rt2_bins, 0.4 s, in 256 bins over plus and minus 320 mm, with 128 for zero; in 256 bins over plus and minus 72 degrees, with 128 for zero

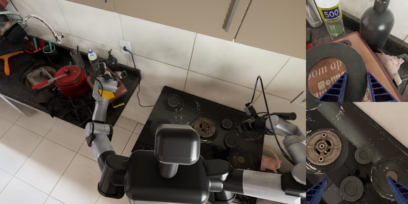R 349 -441 173, 53 26 -81, 44 -90 0, 102. L 680 413 167, 78 24 -57, 31 -95 2, 37. Camera -165 38 1162, 54 4 -84, 5 -100 -1

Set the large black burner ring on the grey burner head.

0 128 128 128 128 128 128 0 125 127 132 128 128 128 195
